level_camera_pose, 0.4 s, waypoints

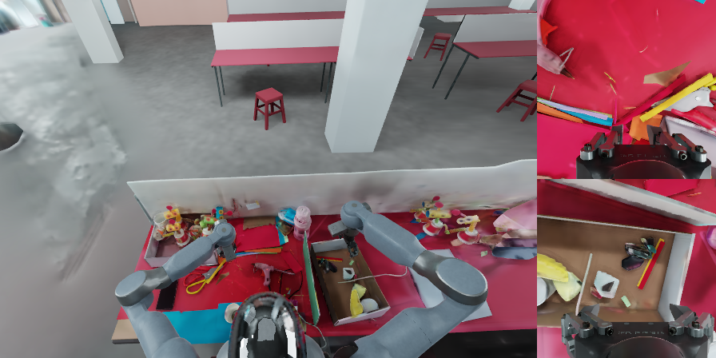R 333 1020 563, 12 99 9, -30 -5 95, 94. L -230 1150 599, -11 97 20, -92 -2 -39, 33. Camera 1245, -1 71 71, 100 2 0
R583755391512599509470495595094 L443788400489597520408498461033

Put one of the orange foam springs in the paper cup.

L438791421478592531403483481033
